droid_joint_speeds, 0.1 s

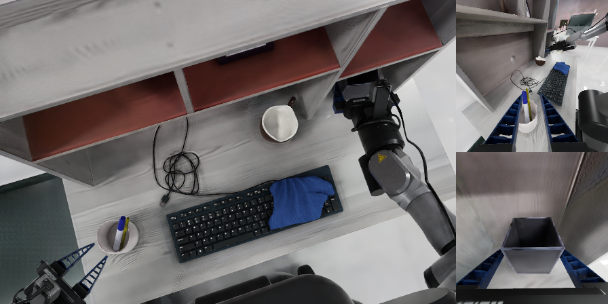R joints -6 -46 21 -70 82 15 45, 481 -465 81, 91 -16 -38, -17 -99 1, 100. L joints 24 45 10 -96 -49 -69 15, 255 258 197, 49 -83 -25, -86 -51 0, 35. Camera 200 -18 1065, 21 -7 -98, -30 -95 0

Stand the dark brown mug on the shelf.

[0.22, -0.10, -0.03, -0.32, -0.39, 0.08, -0.35, 0.00, 0.00, 0.00, 0.00, 0.00, 0.00, 0.00, 0.00, 0.64]
